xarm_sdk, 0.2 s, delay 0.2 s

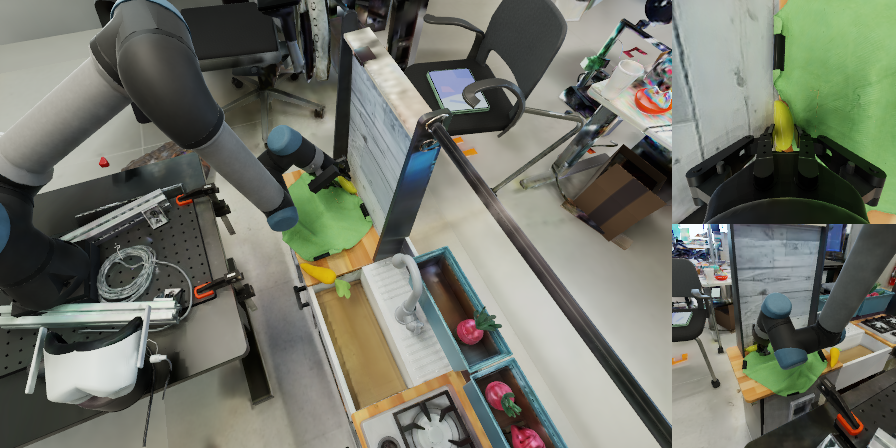R 718 161 30, 57 1 -82, -82 -4 -57, 29. Camera 473 -467 891, 17 48 -86, 94 -33 0
arm.set_servo_cartesian([717.7, 161.3, 30.4, -145.3, -0.7, -87.8])
arm.set_gripper_position(295)

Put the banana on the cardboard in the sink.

arm.set_servo_cartesian([710.0, 160.9, 41.6, -145.3, -0.7, -87.8])
arm.set_gripper_position(3)
